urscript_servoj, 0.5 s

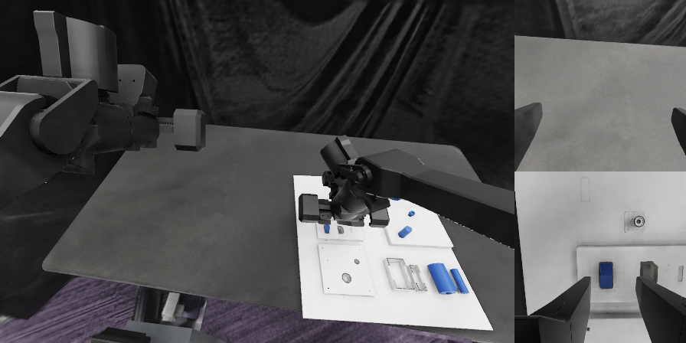R joints 24 99 68 -49 3 22, 315 -118 60, 17 2 -98, 3 -100 -1, 29. L joints -2 69 74 -43 0 -1, 352 241 290, 79 -2 -62, -1 -100 2, 86. Camera 43 40 553, 64 7 -77, 10 -99 0
servoj([0.4244, 1.7316, 1.1911, -0.8633, 0.0585, 0.3912]) # right
rq_move(168) # right
servoj([-0.0288, 1.2022, 1.2916, -0.7568, -0.0004, -0.0249]) # left
rq_move(0) # left

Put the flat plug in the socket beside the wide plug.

servoj([0.1725, 1.8035, 1.2648, -0.8520, 0.0100, 0.0412]) # right
rq_move(169) # right
